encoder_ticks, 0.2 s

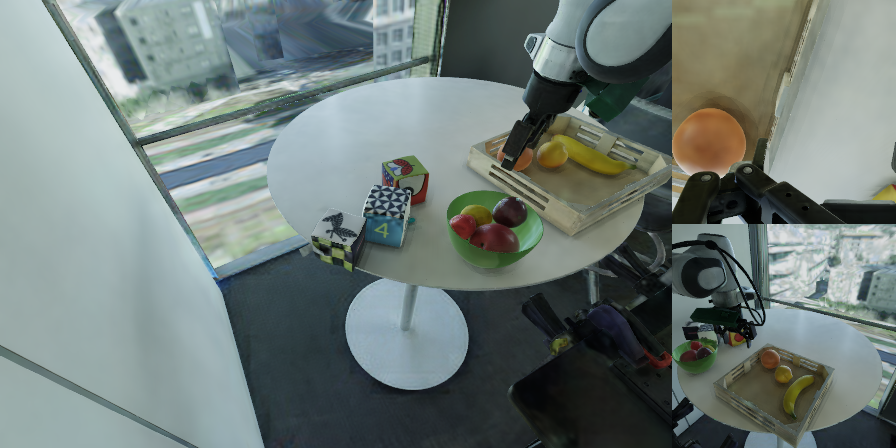R joints -32 8 32 -145 -8 157 -10, 488 16 110, 10 3 -99, -31 95 -1, 88. Camera 143 533 496, 66 -24 -71, -42 -90 -9
1682,2139,2415,394,1960,3834,1931,88

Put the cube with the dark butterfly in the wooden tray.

1769,2176,2446,467,1906,3758,2003,88
